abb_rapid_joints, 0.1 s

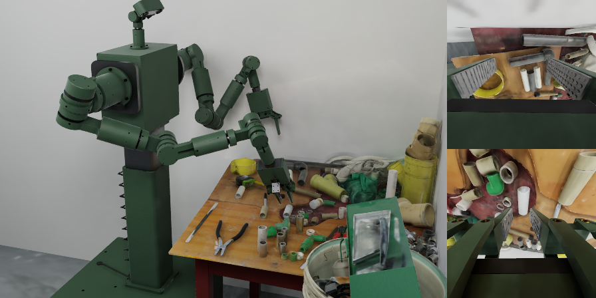R joints 155 -119 83 35 19 -79 -69, 580 -8 58, 16 54 -83, -97 -6 -22, 32. L joints -117 -120 86 -132 42 132 -61, 395 433 138, 31 -2 -95, 95 0 31, 85. Camera 951 -1675 871, -32 88 -34, 94 35 0
T_ROB_R: MoveAbsJ [155.2,-118.7,82.8,34.6,19.3,-78.5,-68.6], vmax, fine, tool0;
T_ROB_R: g_MoveTo 32.2;
T_ROB_L: MoveAbsJ [-117.4,-119.9,86.3,-131.6,41.5,132.4,-60.5], vmax, fine, tool0;
T_ROB_L: g_MoveTo 85.2;

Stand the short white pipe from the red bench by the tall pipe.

T_ROB_R: MoveAbsJ [154.4,-118.4,82.9,30.2,19.2,-73.5,-71.2], vmax, fine, tool0;
T_ROB_R: g_MoveTo 31.9;
